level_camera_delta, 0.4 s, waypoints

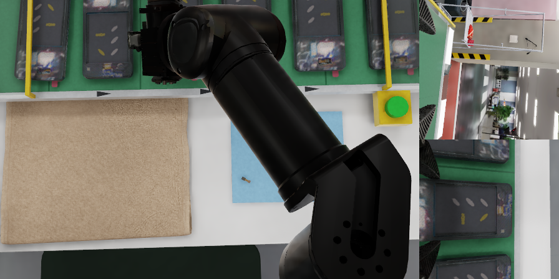R -74 788 268, -1 94 34, 100 1 2, 86. L -566 675 144, -11 4 99, 99 -8 11, 95. Camera 840, -2 99 12, 100 3 0

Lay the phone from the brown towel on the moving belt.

R500509504501499499487 L500500500500500500501
